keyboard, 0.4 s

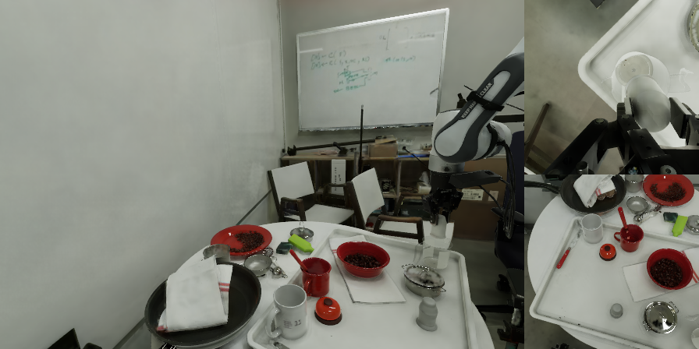R 543 381 747, 0 100 0, -98 0 -22, 36. Camera 546, -2 25 97, 100 6 0

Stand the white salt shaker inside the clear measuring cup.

> f46 s1 x36
